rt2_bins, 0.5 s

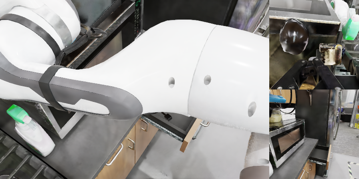R 669 398 364, 24 12 -96, -48 88 -1, 44. Camera 198 350 904, 46 -26 -85, -50 -87 0

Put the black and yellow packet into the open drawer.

0 128 128 128 128 128 128 244
